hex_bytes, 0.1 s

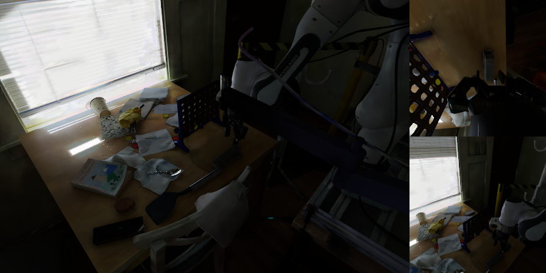R 117 677 811, -10 99 -6, 49 0 -87, 58. Camera 784, 0 63 77, 100 -1 0

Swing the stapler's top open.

8218067F67F37FA7E5598
